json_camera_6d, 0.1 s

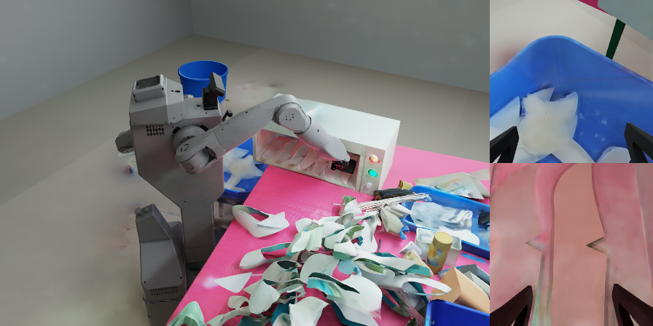R 509 26 2195, 32 24 92, 90 24 -37, 68. L -67 -184 2506, 78 30 55, 34 54 -77, 90. Base. Camera 1315, 0 -83 -56
{"right": {"position": [0.509, 0.026, 2.195], "rotation": [0.304, -0.943, 0.137, 0.898, 0.235, -0.371], "gripper": 0.068}, "left": {"position": [-0.067, -0.184, 2.506], "rotation": [0.534, -0.784, -0.316, 0.338, 0.540, -0.771], "gripper": 0.090}, "base": [0.000, 0.000, 0.000]}

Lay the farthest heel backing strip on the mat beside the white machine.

{"right": {"position": [0.513, 0.028, 2.196], "rotation": [0.336, -0.935, 0.113, 0.877, 0.266, -0.400], "gripper": 0.069}, "left": {"position": [-0.073, -0.179, 2.509], "rotation": [0.472, -0.810, -0.349, 0.350, 0.535, -0.769], "gripper": 0.089}, "base": [0.000, 0.000, 0.000]}
